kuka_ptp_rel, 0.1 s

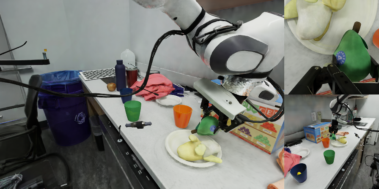R joints -19 29 -4 -97 26 122 -20, 644 -185 67, 11 32 -94, 27 90 34, 53. Camera 178 -342 357, 63 69 -37, 73 -68 -1

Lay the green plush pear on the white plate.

PTP_REL {A1 0.37, A2 -0.95, A3 0.38, A4 -1.37, A5 -1.28, A6 0.16, A7 -2.59}
GRIP(13.3)
